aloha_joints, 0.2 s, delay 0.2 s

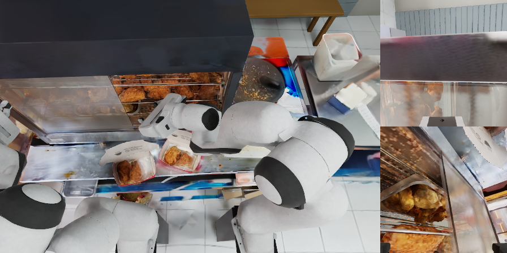R joints 7 -1 27 -145 -52 212 -93, 372 166 357, 42 76 -49, -83 54 13, 78. L joints -12 -21 70 -133 -81 125 80, 380 658 418, 98 -17 -15, 14 -3 99, 0. Camera -82 33 1100, 46 -2 -89, -4 -100 1
[-0.204, -0.368, 1.217, -2.317, -1.406, 2.185, 1.392, 0.00, 0.114, -0.018, 0.469, -2.523, -0.901, 3.698, -1.632, 1.00]

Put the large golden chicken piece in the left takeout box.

[-0.204, -0.368, 1.217, -2.317, -1.406, 2.185, 1.393, 0.00, 0.106, -0.004, 0.476, -2.516, -0.897, 3.705, -1.642, 1.00]
